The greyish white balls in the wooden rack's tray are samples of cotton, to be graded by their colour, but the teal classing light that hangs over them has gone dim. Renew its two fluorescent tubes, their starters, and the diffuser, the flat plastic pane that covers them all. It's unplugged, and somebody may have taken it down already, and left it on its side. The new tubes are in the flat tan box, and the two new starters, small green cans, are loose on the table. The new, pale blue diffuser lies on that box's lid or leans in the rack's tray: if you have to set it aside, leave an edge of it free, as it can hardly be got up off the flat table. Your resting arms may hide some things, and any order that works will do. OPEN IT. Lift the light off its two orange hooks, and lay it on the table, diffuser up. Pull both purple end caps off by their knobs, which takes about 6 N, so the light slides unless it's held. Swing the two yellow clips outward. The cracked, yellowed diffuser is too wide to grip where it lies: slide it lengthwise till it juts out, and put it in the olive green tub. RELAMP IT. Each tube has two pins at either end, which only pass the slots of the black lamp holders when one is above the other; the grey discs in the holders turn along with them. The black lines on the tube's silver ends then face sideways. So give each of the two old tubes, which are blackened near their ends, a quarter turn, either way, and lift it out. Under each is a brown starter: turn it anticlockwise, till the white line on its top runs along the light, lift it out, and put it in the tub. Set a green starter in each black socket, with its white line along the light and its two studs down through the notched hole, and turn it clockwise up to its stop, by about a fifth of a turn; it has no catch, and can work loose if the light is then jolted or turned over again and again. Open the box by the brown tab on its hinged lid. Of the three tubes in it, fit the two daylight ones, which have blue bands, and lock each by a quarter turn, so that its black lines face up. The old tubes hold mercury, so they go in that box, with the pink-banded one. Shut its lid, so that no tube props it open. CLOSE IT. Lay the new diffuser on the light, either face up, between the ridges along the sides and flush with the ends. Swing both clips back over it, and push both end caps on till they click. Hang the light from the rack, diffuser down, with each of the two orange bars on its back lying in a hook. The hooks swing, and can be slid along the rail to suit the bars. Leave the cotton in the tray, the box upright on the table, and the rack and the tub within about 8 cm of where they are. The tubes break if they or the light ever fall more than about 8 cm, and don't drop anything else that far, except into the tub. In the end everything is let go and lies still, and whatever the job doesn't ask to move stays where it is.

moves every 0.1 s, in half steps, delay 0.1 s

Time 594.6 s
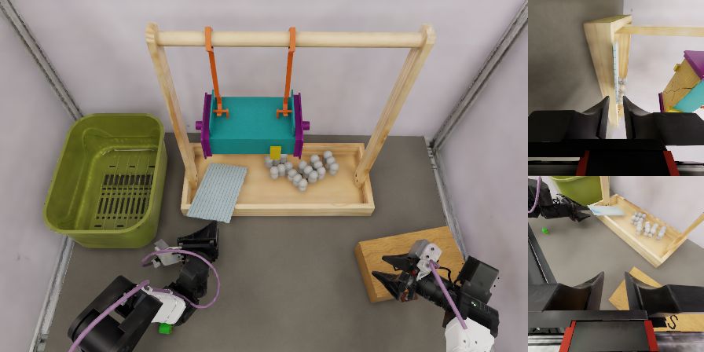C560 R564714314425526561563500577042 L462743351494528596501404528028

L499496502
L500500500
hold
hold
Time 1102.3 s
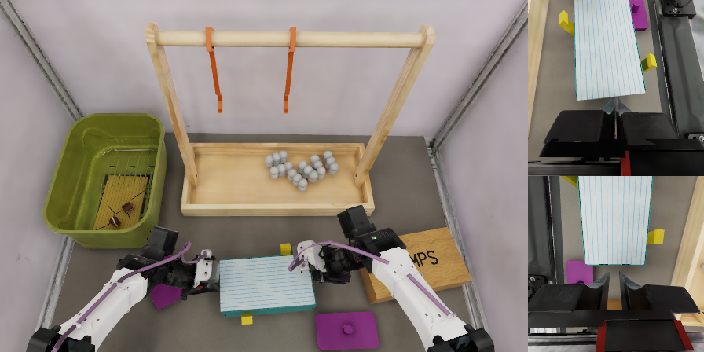C560 R531733312439579494491500600020 L472738307586551494497493400000

L505482509507500495500
L505488504505500494500
L505488504504502495500
L503490503
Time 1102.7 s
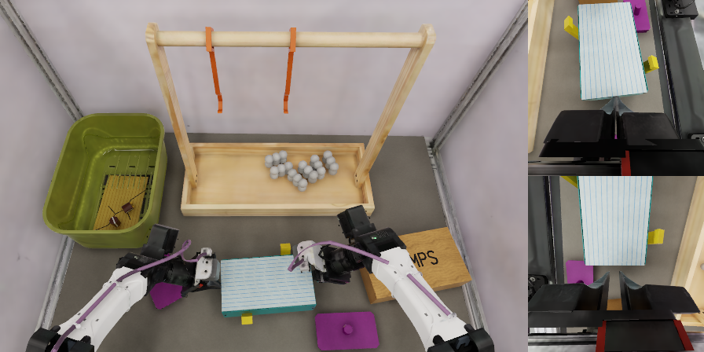C560 R531733312439579494491500600020 L472737308586550495497495400000

L504490498
L503494497
L503494497
hold
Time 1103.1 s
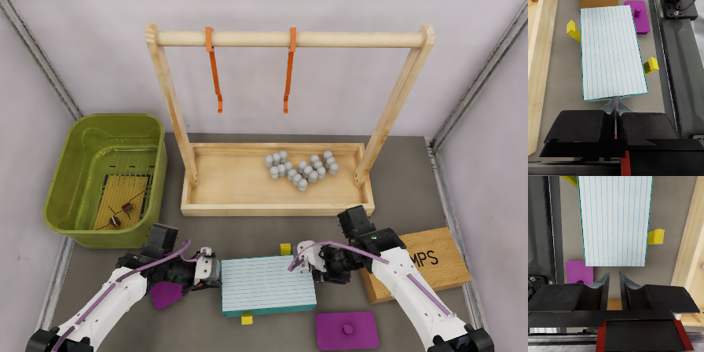C560 R531733312439579494491500600020 L473736308587549495496496400000

hold
hold
hold
hold
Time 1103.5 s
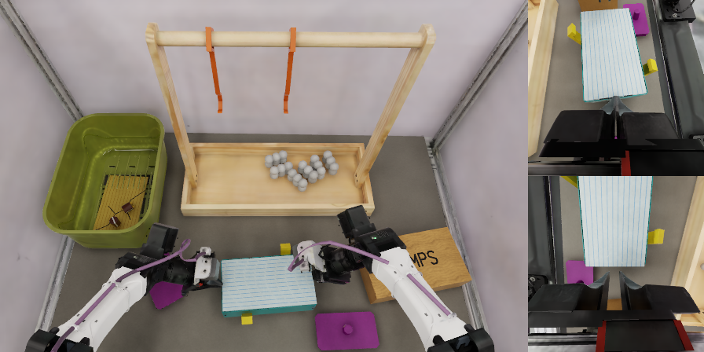C560 R531733312439579494491500600020 L473735308587548495496496400000

hold
R488494527496502492480 L487490497505492504500
R475488552493506484480 L475476495508486506500
R469486568492506478487 L471470494508482509500
R460492576492508478500 L481480479499480520500
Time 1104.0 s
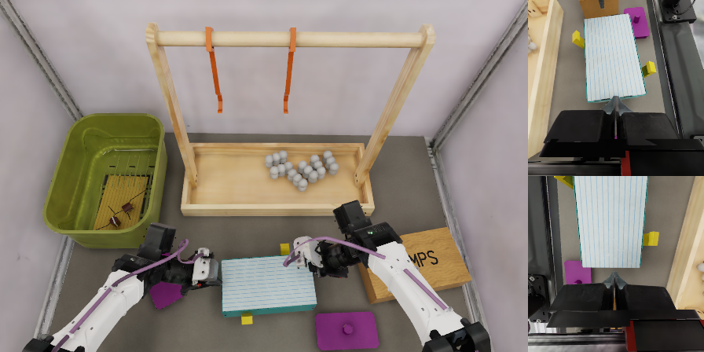C560 R529732316441581494491500600000 L473730308588547498496503400000

R461498566492508478500 L490502468486476533500
R455500567494506479500 L500512459478476542500
R468502548496506483500 L497516469481478536500
R464504546497504487500 L498510480486476535500
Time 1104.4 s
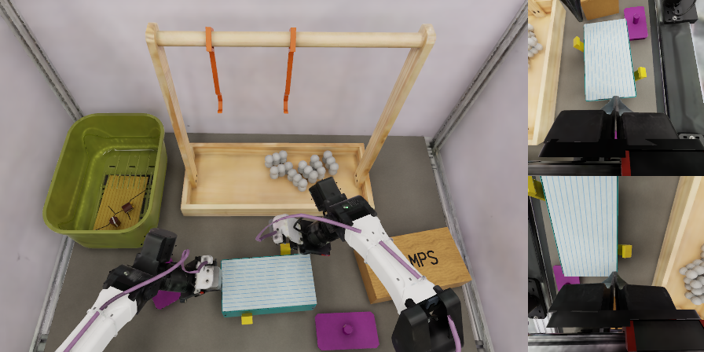C560 R521730328448585495491501600000 L474725303584554501499503400000

R460506545499502489500 L500508484491474536500
R443504559502500491500 L509504476494476539500
R445508553502500494500 L508502481496480533500
R470512530 L512504479498476537500
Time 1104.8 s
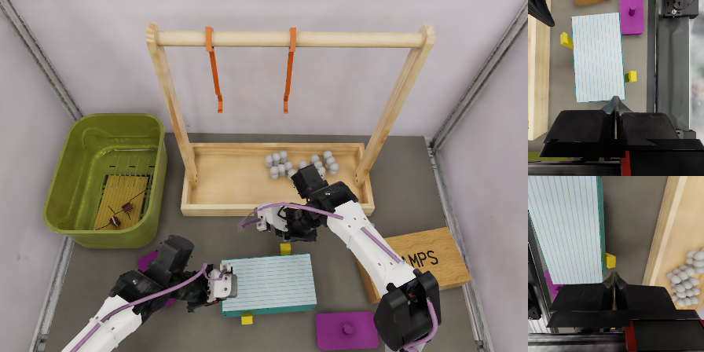C560 R514730336451587496490499600000 L478724297576565501502500400000

R494510511497504495500 L520510473498476543500
R503506505497504495500 L533516463498480543500
R501504506 L536522463498482540500
R499504507 L524532478498480537500
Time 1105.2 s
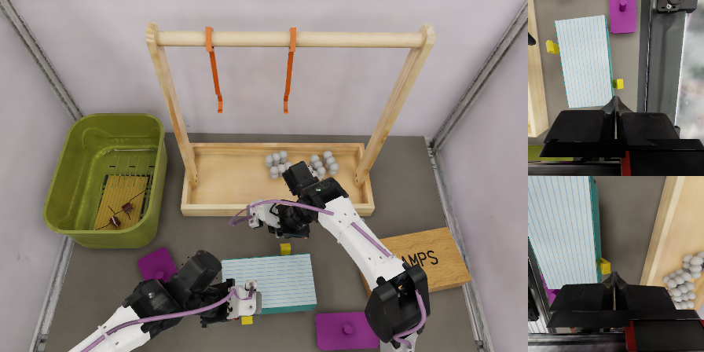C560 R512731337452588495490500599000 L487722287565576500499500400000

R498504509 L513536490499478533500
R498504506 L510534498503480528500
R499506504 L507532501504482524500
R500506500 L506530505503484521500
